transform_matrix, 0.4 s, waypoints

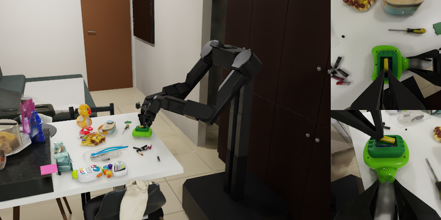R 520 -110 15, 36 72 -59, 89 -46 -1, 34. L 542 -28 79, 43 -20 -88, -43 -90 0, 9. Camera 1034 1684 820, -32 -88 -34, -94 34 0
right matrix: 0.277 0.890 0.362 0.520 0.525 -0.456 0.719 -0.110 0.805 -0.008 -0.594 0.015; gripper: 0.034
left matrix: 0.794 -0.432 0.426 0.542 -0.382 -0.902 -0.203 -0.028 0.472 -0.001 -0.881 0.079; gripper: 0.009

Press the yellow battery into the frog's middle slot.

right matrix: 0.274 0.890 0.364 0.520 0.523 -0.455 0.721 -0.110 0.807 -0.007 -0.590 0.017; gripper: 0.022
left matrix: 0.800 -0.436 0.413 0.539 -0.384 -0.900 -0.207 -0.027 0.462 0.007 -0.887 0.073; gripper: 0.000
